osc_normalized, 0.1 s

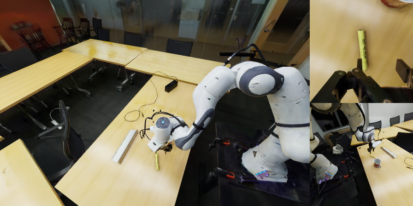R 570 67 137, 2 -1 -100, -97 -23 -2, 59. Camera 494 433 978, 21 -68 -70, -96 -28 -1

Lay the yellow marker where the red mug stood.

[0.008, 0.017, -0.017, -0.002, 0.001, 0.022, -0.23]
